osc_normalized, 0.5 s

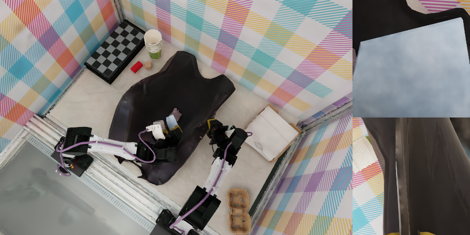R 462 -171 164, 46 79 -41, -53 -13 -84, 8. L 349 -46 161, 91 11 -39, 35 -71 61, 56. Camera 110 -223 1293, 24 16 -96, 55 -83 0

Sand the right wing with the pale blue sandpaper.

[0.000, 0.000, 0.000, 0.000, 0.000, 0.000, 1.00, 0.000, 0.306, -0.342, 0.215, 0.202, 0.085, 0.64]
